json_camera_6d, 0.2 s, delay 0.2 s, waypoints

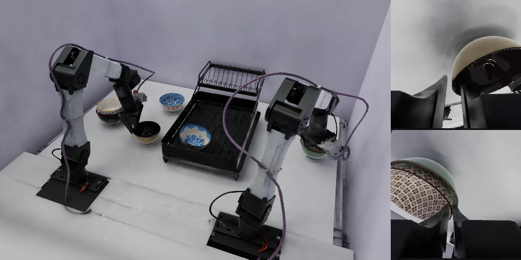R 421 55 1161, 21 71 67, -84 48 -25, 7. L -252 -2 1286, 24 81 54, 95 -9 -28, 20. Camera 820, 0 -80 -60
{"right": {"position": [0.421, 0.055, 1.161], "rotation": [0.499, 0.513, -0.698, -0.841, 0.480, -0.249], "gripper": 0.007}, "left": {"position": [-0.252, -0.002, 1.286], "rotation": [0.177, -0.584, 0.792, 0.954, -0.094, -0.283], "gripper": 0.020}}

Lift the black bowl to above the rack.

{"right": {"position": [0.419, 0.053, 1.157], "rotation": [0.509, 0.512, -0.692, -0.834, 0.491, -0.251], "gripper": 0.031}, "left": {"position": [-0.252, -0.005, 1.282], "rotation": [0.177, -0.577, 0.797, 0.955, -0.096, -0.281], "gripper": 0.000}}
